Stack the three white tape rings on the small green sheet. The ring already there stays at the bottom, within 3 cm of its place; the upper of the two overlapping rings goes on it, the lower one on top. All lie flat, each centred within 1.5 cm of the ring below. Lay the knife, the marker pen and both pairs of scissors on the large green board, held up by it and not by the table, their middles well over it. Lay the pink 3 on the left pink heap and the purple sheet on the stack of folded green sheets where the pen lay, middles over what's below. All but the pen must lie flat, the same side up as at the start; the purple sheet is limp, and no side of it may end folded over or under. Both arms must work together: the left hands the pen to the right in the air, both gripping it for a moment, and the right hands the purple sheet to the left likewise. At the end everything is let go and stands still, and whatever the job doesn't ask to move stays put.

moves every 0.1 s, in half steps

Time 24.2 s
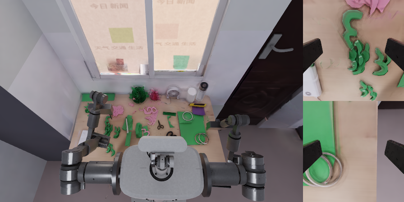C557 R609803382500597525600501496094e623788317 L397798408499600501600501496093e389772354

R500488500500500500460
R502476503500500500460 L501502494
R502482503500500500460 L501502494
R502494503502502499466
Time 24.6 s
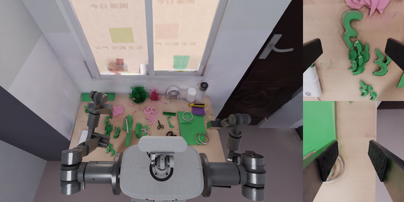C557 R609801381499597525600502496037e623786320 L397798408499600501600501496093e389772354

R502500503502502499481
R502500503500500500494e511496501
R504498502e512496503
R504498502
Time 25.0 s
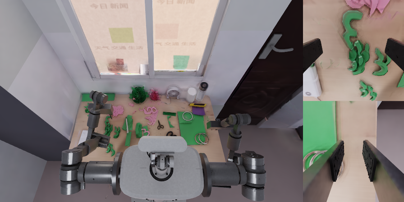C557 R609800381499597525600502497026e623786320 L397798408499600501600501496093e389772354

hold
hold
R490502500e502498503
R461508495494496502500e500496510
R429516484488490504500e499492521
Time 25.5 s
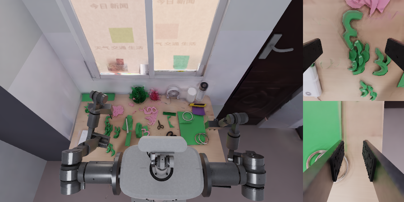C557 R605801381498597524600502497026e624786321 L397798408499600501600501496093e389772354

R412522472484490502500e498490527
R411526461480490500500e499488531
R422528452478490497500e500486533
R440528450478492495500e501488530
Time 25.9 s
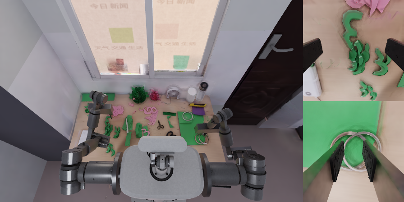C557 R585808371497600507600503504026e624784327 L397798408499600501600501496093e389772354

R461522457482494494500e501490524
R481512472489496496500e501494514
R493504491e501496507
hold
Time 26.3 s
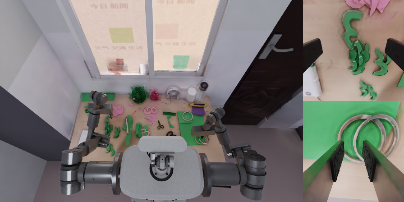C557 R581810367500600500600500506026e624782330 L397798408499600501600501496093e389772354

hold
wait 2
R501512502500498500500
R501522502500494500500
R501524502
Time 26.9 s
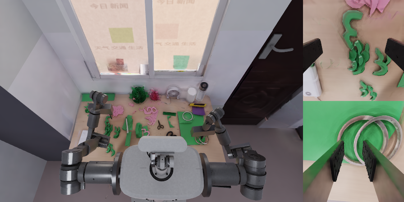C557 R581813367499600500600501509026e625783329 L397798408499600501600501496093e389772354

R502524499
R502514499e516496498
R500504500499500498475e514494504
R500500500500500500475
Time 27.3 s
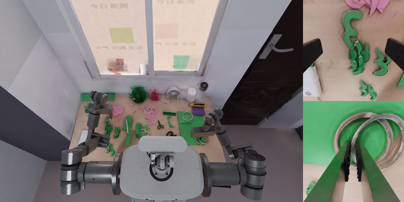C557 R581815367500600500600500509007e627783328 L397798408499600501600501496093e389772354

R500500500500500500494
hold
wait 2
R500488500
R500476500
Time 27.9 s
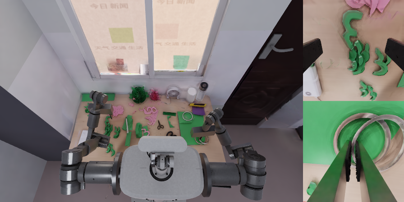C557 R581814367500600499600500509005e627782329 L397798408499600501600501496093e389772354

R500472500
R500472500
R498472501e507482525
R498472501e511480527
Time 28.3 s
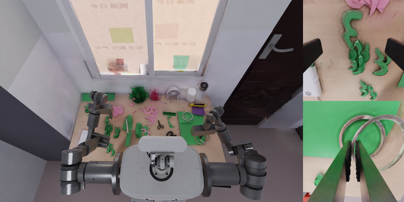C557 R580809367499600499600501509005e626780333 L397798408499600501600501496093e389772354

R501472502
R501480502
R501492502
Re508494504
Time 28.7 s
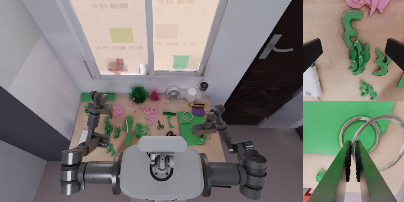C557 R581805367500600499600500509005e626778336 L397798408499600501600501496093e389772354

Re510496503
hold
hold
hold
R495500507e498498504
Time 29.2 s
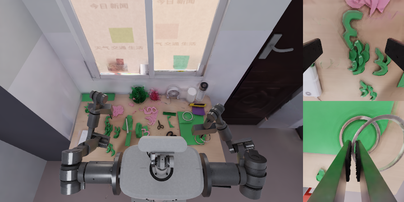C557 R581805367500600499600500509005e627777337 L397798408499600501600501496093e389772354

R481500528500500503496e488494514
R465500556499502506496e474488528
R452502578499502506496e461482541
R445502592499500506496e453476550
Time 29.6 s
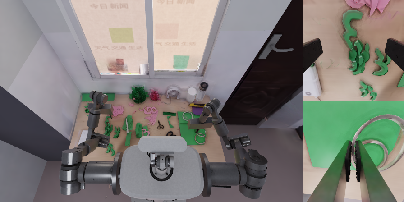C557 R573805380496600499600504508005e621774343 L397798408499600501600501496093e389772354

R441502603e446468555
R440504608e440462557
R445506602e442460553
R453506593500500497496e444460549
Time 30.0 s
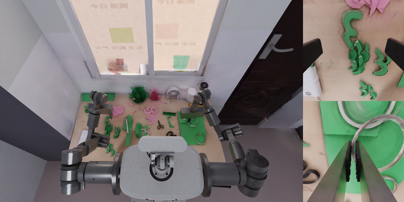C557 R561807402496600498600504508005e609767354 L397798408499600501600501496093e389772354

R460506582501500494496e448460544
R468506569502498496496e456464535
R480504549502498496496e467474523
R491502527e480484513
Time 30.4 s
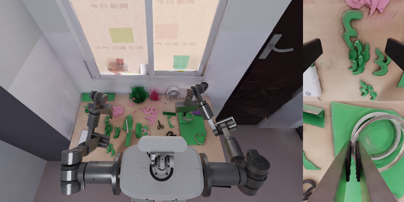C557 R556808415499600499600501509005e601760361 L397798408499600501600501496093e389772354

R495500509e492494506
hold
hold
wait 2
R500512500
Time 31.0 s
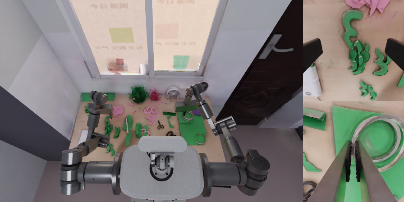C557 R555808416499600500600501509005e600760361 L397798408499600501600501496093e389772354

R502524499
R503526500
R502516499
R502510499e487510490
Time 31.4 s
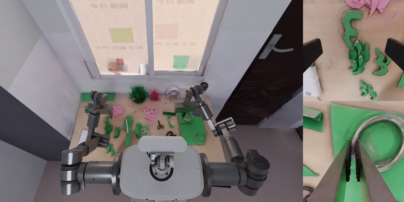C557 R556812416499600500600501509005e600762360 L397798408499600501600501496093e389772354

R501512502e484512490
R497508500500500500514
R499502498500500500514
R500500500500500500505
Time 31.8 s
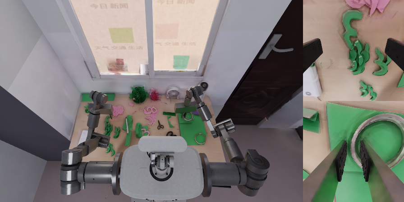C557 R556814416499600500600501509018e599763359 L397798408499600501600501496093e389772354

hold
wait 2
R500488500
R499476498
R500472500
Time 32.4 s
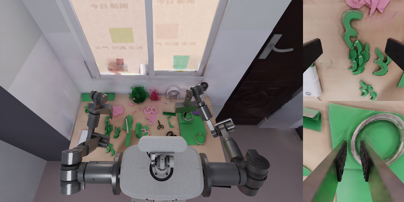C557 R556811416499600499600501509018e598762359 L397798408499600501600501496093e389772354

R500476500
R500476500500500500508
R500474500500500500508e484494502
R501472502e481496502
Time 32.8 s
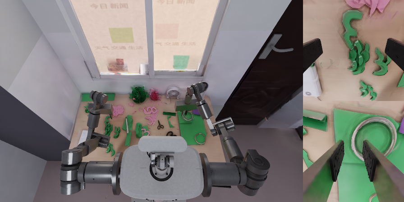C557 R556805416499600500600501509026e597760361 L397798408499600501600501496093e389772354

R500474500
R500484500
R498496501
hold
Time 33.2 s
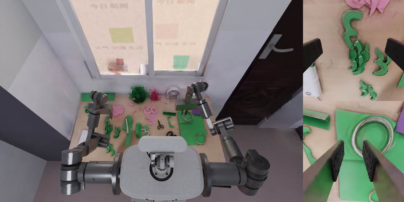C557 R556803416499600499600501509026e596760361 L397798408499600501600501496093e389772354

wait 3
R503500495e503504498
R508502481501494502500e514514489
R513506462502488503500e531526478
R524512440501484504500e545538467
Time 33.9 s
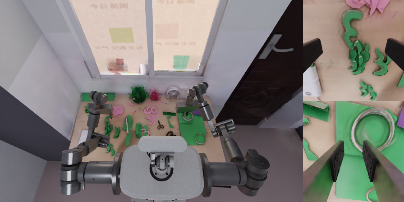C557 R557803410497600501599503515026e601764358 L397798408499600501600501496093e389772354

R532516421501480504500e555546457
R538520406501476502500e560548447
R543520393500472500500e564546442
R545522383499472498500e565544437
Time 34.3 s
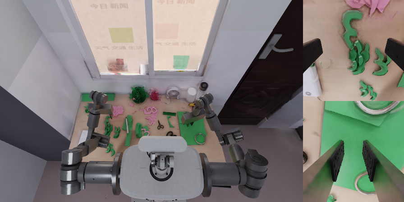C557 R565806389496600501594504534026e613773347 L397798408499600501600501496093e389772354

R546522380499472496500e563538435
R544520384499472496500e559532439
R541516397499474496500e550526443
R532510421499480496500e535516457
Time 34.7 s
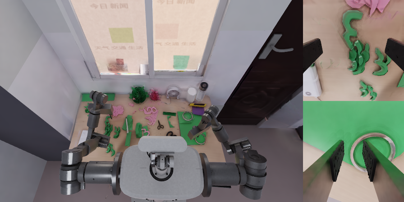C557 R574810366499600500585501552026e624779335 L397798408499600501600501496093e389772354

R520506454499488498500e521508476
R508504484e510504490
hold
hold
